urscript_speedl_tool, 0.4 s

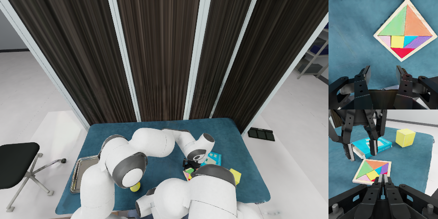R 115 980 260, 76 47 44, 50 -1 -86, 2. L 160 965 342, -24 95 -21, 90 13 -41, 46. Camera 1090, -1 72 69, 100 1 0

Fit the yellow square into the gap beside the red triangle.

speedl(in_tool([0.000, 0.000, -0.001, 0.00, 0.00, 0.00]), a=5) # right
rq_move(249) # right
speedl(in_tool([0.000, -0.001, -0.001, 0.00, 0.00, 0.00]), a=5) # left
rq_move(116) # left
